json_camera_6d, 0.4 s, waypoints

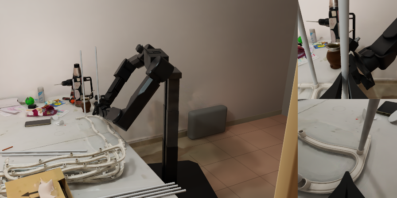R -409 109 2285, -59 65 -48, -76 -24 60, 0. L -356 41 2208, -45 -33 83, 89 -16 42, 9. Base. Camera 910, 0 -94 -34
{"right": {"position": [-0.409, 0.109, 2.285], "rotation": [-0.275, -0.719, -0.638, -0.762, -0.241, 0.601], "gripper": 0.000}, "left": {"position": [-0.356, 0.041, 2.208], "rotation": [0.010, -0.932, -0.363, 0.892, -0.156, 0.425], "gripper": 0.009}, "base": [0.000, 0.000, 0.000]}

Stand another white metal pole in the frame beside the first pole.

{"right": {"position": [-0.403, 0.114, 2.287], "rotation": [-0.293, -0.703, -0.648, -0.771, -0.227, 0.595], "gripper": 0.000}, "left": {"position": [-0.359, 0.051, 2.208], "rotation": [0.011, -0.932, -0.362, 0.889, -0.156, 0.430], "gripper": 0.000}, "base": [0.000, 0.000, 0.001]}
